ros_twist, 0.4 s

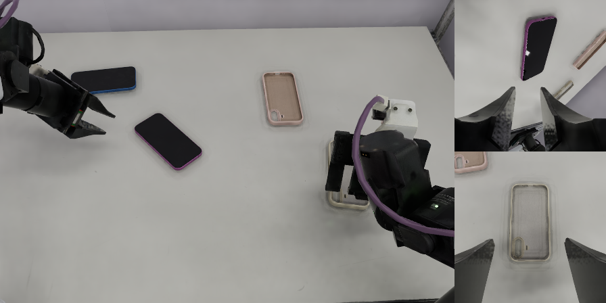R 276 -240 104, 86 -15 -49, -17 -98 0, 88. L 395 216 111, 44 -38 -82, 62 -53 58, 31. Camera -108 24 707, 58 -5 -81, -5 -100 2

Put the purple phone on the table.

right_twist: {linear: {x: 0.000, y: 0.000, z: 0.000}, angular: {x: 0.00, y: 0.00, z: 0.00}}
right_gripper: {position: 0.088}
left_twist: {linear: {x: 0.002, y: 0.000, z: 0.001}, angular: {x: 0.00, y: -0.01, z: 0.00}}
left_gripper: {position: 0.032}
